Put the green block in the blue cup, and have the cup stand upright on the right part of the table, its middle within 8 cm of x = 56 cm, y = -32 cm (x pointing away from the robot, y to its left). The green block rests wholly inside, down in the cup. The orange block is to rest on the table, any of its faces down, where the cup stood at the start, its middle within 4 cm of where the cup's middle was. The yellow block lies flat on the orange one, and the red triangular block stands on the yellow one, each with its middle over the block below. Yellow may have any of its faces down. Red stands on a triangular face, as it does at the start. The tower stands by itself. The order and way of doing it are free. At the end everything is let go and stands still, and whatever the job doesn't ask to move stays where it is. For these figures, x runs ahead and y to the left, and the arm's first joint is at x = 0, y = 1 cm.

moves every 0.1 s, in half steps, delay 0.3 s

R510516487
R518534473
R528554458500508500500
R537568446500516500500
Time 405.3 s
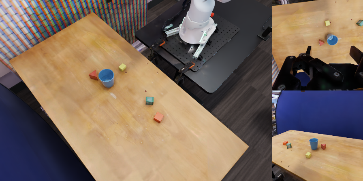C563 R466610408500600496557497418089e579533452

R540568443500518500500
R541568442499520501500
R541568442499522501500
R542570441499524501500
R544572439497524500500
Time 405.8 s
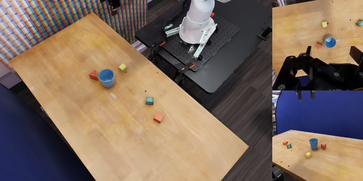C563 R472621400500600498552498415089e579533451

R544572439497524500500
R542572441497524500500
R542572441499524501500
R542572441499524501500
R542572441499524499500
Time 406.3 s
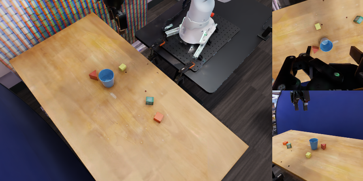C563 R479635390500600498541498409089e579533449

R542572441499524499500
R541572439499524499500
R541572439499524499500
R541572439499524499500
R541574439499524499500
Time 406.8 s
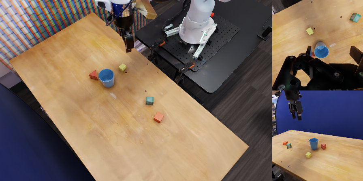C563 R487648380500600499529499404089e576533444

R541574439499524499500
R542574441499524499500
R542574441499524499500
R542574441499524499500
R541574439499524499500
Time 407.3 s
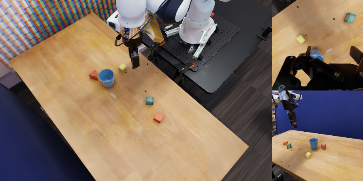C563 R494661369500600500517500401089e570534437

R541574439500524500500
R540574441500524500500
R538576442500520500500
R533576442501518501500
R528572443501514501500
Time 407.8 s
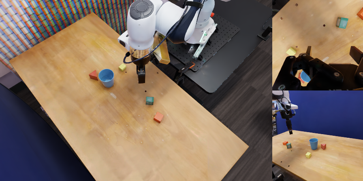C563 R503675359501600500503500400089e563536429

R523566449501510501500
R517558455501506501500
R511548463
R507540467
R503526475
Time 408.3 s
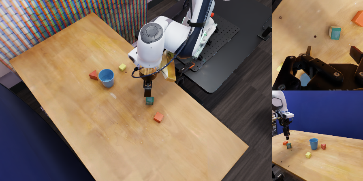C563 R510688351501600500496500400089e557540420

R501522479
R500518483
R500518486
R499518487
R499520487
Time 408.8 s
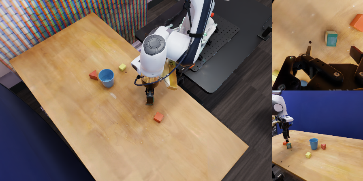C563 R512693347501600500495500400089e553543414

R499520487
R497514489
R496510490
R493504493
R492500494
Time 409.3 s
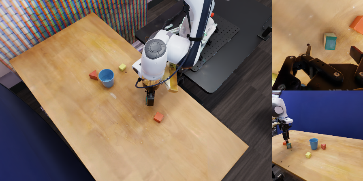C563 R513697346501600500495500400089e551545412

R493500496
R493500496
R494500497
R497500497
hold
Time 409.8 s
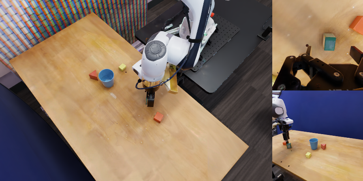C563 R512697345501600500495500400089e551545411

hold
hold
R504516501
R508530500500504500500
R511542500
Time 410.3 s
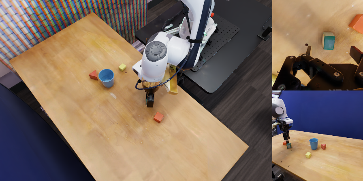C563 R512697345500600500495500400089e551546410

R511550500500506500500
R507538501
R503522500
R499508499
R497498497500500500460
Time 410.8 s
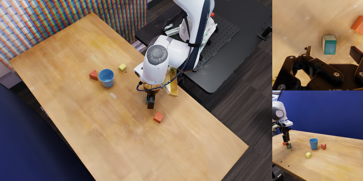C563 R514703345500600500492500400089e549548408

R499496499500500500460
R500496500500500500460
R501498501500500500460
R501498501500500500460
R501498501500500500460
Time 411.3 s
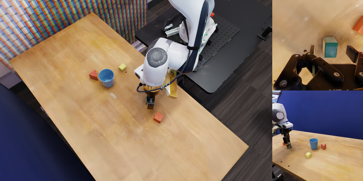C563 R513705344500600500492500400066e548549406

R501498501500500500460
R501498501500500500464
R501498501500500500473
R500498503500500500473
R500498503500500500473
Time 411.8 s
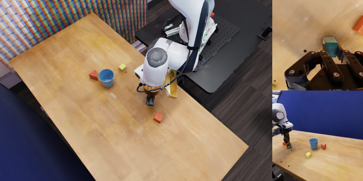C563 R513705344500600500492500400027e549549407

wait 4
R501470501
R501442501
R501444504
R506454506
R511472508
R513488510
R513496507
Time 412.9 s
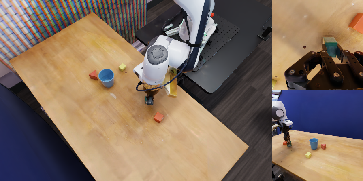C563 R512699344498600500492499400027e550547409

R511498506
R508496503
R504496501
R501496501
hold
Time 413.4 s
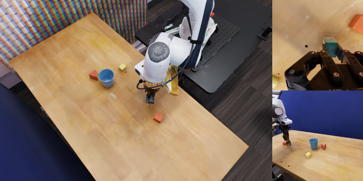C563 R513698345499600500491500400027e552546410

hold
hold
hold
hold
hold
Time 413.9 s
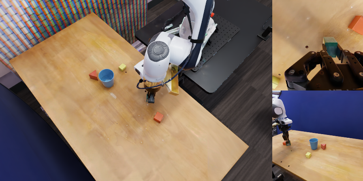C563 R514697345500600500491500400027e552545411

R492482503500498500490
R483462508500496500490
R455444523500488500490
R428432535500482500490
R414438544500480500490
R408450544500480500490
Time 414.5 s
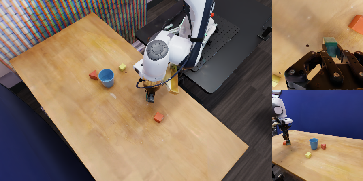C563 R512694346500600500494500400027e552544413

R415464540500482500490
R417474535500482500490
R415480534500480500490
R415482534500482500490
R411482535500482500490
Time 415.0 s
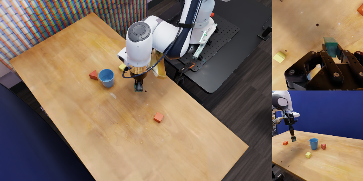C563 R497685355500600500506500400027e553541421

R408484535500482500490
R409484534500482500490
R407488534500482500490
R407492534500482500490
R411496530501484499490
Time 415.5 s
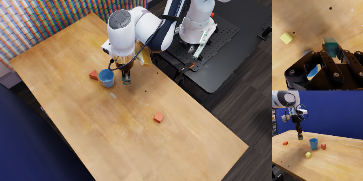C563 R482680363500600500518500402027e551541424

R418504525503488500490
R428508518503492500490
R436512513
R445514510
R455514506
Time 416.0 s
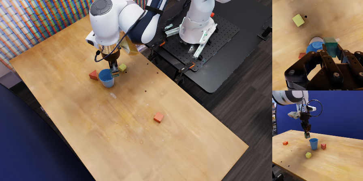C563 R469677370500600499527499404027e548541425

R459516504
R462518504
R462520504
R462522504
R460522506
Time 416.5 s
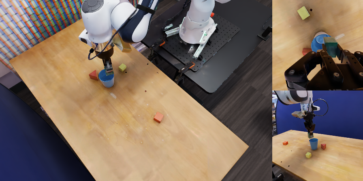C563 R464677372500600500529500404027e545543425

R465520504
R470518501
R475516500
R477514497
R480514497
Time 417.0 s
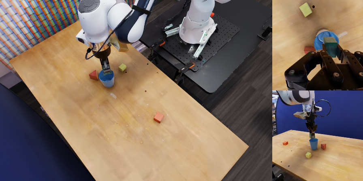C563 R461678374500600500529500404027e543544425

R482512499
R487510499
R493506499
hold
hold
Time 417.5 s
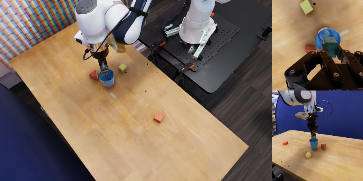C563 R458679374500600500528500404028e541545424

R504496499
R503496500
R503496503
R501496504
R501496504
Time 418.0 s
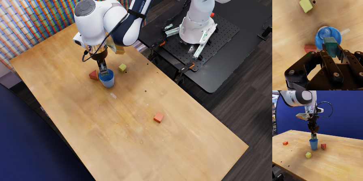C563 R458680373500600500529500404028e540546423

R503496503
R503496503
R503496503
R504508499
R504522496
R504534496
R503546497
R500556497
R496560496
R493562496
R492560494
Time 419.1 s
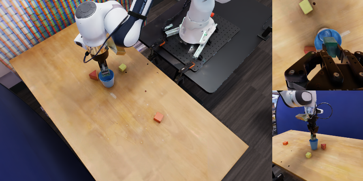C563 R459683373502600501529501404028e539547422

R492548494
R492542494
R492538494
R492536494
R492534494
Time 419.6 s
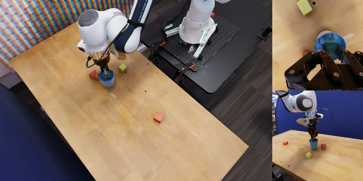C563 R460691374502600501529500404028e535549420

R492534494
R493534496
R493534496
R492532497
R492526497
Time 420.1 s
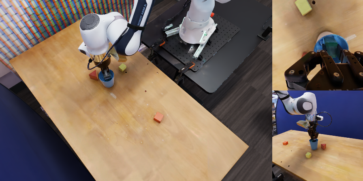C563 R460694374502600501529500404028e534551419

R492520497
R492516494
R492514494
R493514496
R496512499
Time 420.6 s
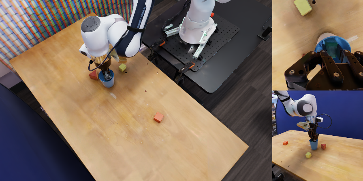C563 R460696374502600501529500404028e533552418

R497506500
hold
hold
R499496499
hold
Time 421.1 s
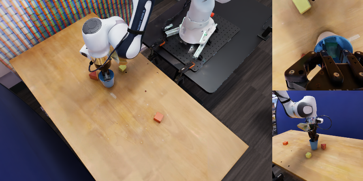C563 R459699373500600501529500404028e532553418

hold
hold
R501498501499500499514
hold
hold
R501498501499500499496
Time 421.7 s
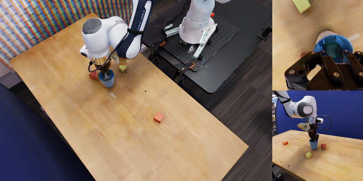C563 R459698373500600500528500404028e532553418

R501498501499500499494
R501498501499500499494
hold
hold
hold
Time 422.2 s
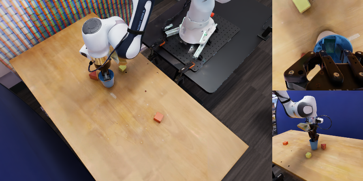C563 R459698373500600500528500404031e532553418

R504498499
R506498497
R506498497
R506498497
R504478499
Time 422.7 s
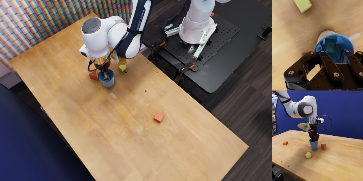C563 R458698374500600500528500404031e532553418

R503456500
R503432503
R503414503
R504432504
R506458503
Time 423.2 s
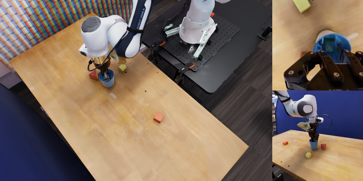C563 R458695373500600500528500404031e533552419

R507484504
R508502506
R508508506
R507508504
R504504501
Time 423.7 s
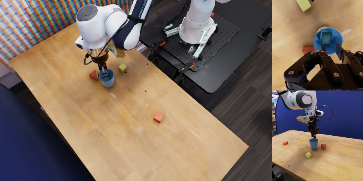C563 R458685373500600499529499404031e538548422

R501502501
hold
hold
hold
R499500499501500501540
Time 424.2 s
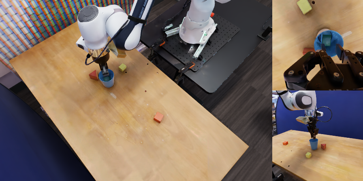C563 R459686373501600500529500404031e538548422

R499500499501500501540
R499500499501500501540
R499500499501500501540
R499500499501500501537
R499500499501500501527
R499500499501500501518
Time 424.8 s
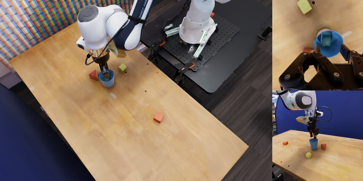C563 R459686373501600500529500404061e538548422

R499500499501500501509
hold
hold
R496500501
R496500504
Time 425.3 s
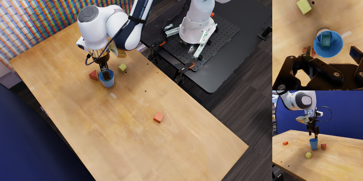C563 R459686373501600500529500404089e538548421

R494500503
R496500501
hold
R497524500
R500546500
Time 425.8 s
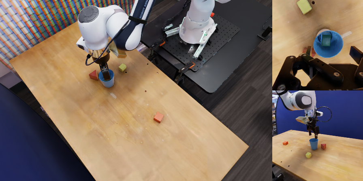C563 R459686373500600500529500404089e538548421

R500566500
R501576501
R500568500
R500546500
R499526499
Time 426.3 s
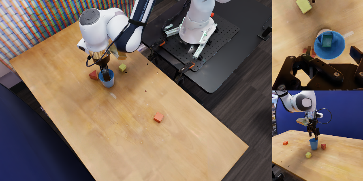C563 R459691373500600500529500404089e536549420

R496510496
R494504497
R494504497
R496506499
R499506499499500499460
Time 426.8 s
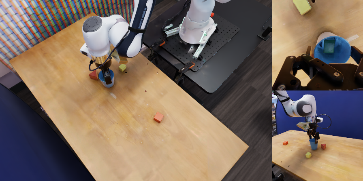C563 R460697373500600500529500404089e533552418

R499506499499500499460
R499506499499500499460
R499504499499500499460
R500504500499500499460
R500504500499500499460
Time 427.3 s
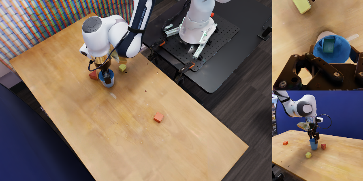C563 R459697373500600500529500404078e533552418

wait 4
R500476500
R501448501
R503448500
R508452500
R514458500
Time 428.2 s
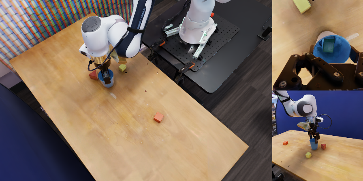C563 R458696373500600500528500404078e533552418

R517464500
R518468501
R517470503
R514472503
R513478504
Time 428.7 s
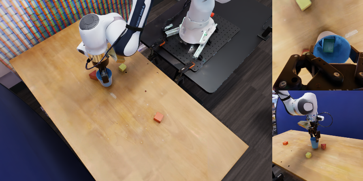C563 R457694373500600500528500404078e534551419

R510488504
R507498504
R506504503
R501508501
R497506500
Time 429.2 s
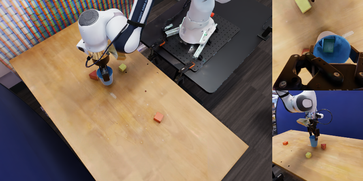C563 R459689373501600500529500404078e536549420

R494504497
R493502496
R493502496
R493502496
R493502496
R493502496
R494504497
R494504497
R497504497
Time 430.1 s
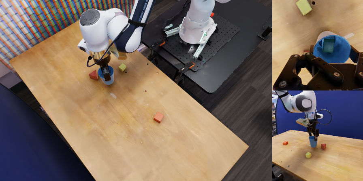C563 R460690374501600500529500404078e536549421

R492480503
R487456510
R472444528
R462436549
R455436565
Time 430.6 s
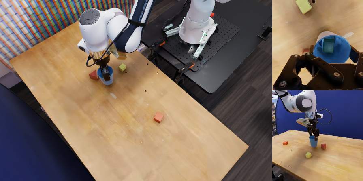C563 R458689373500600499528499404078e536549421

R450450575
R449466579
R448480578
R463488559
R460498557
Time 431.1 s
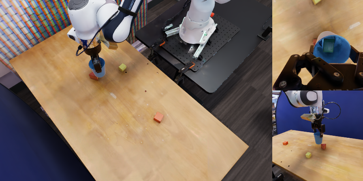C563 R448680383499600499528499404078e536547425

R455506557
R445510564
R455510551
R450516555
R449518557
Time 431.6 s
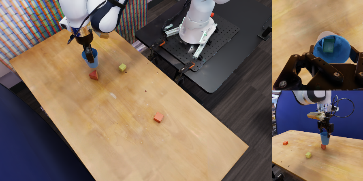C563 R439679395499600499528499404078e533549428

R443522562
R455518551
R455528551
R456536547
R458540545
